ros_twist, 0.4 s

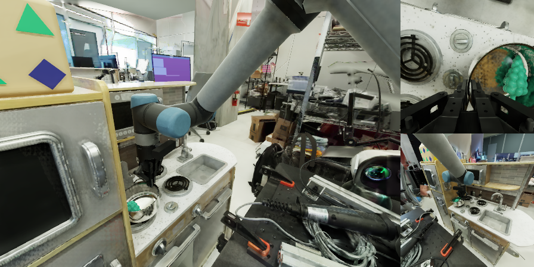R 661 137 109, 0 0 -100, -29 96 0, 6. Camera 229 398 484, 59 -72 -36, -76 -65 4

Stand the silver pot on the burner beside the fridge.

twist: {linear: {x: 0.041, y: 0.024, z: -0.022}, angular: {x: 0.00, y: 0.00, z: 0.00}}
gripper: {position: 0.000}
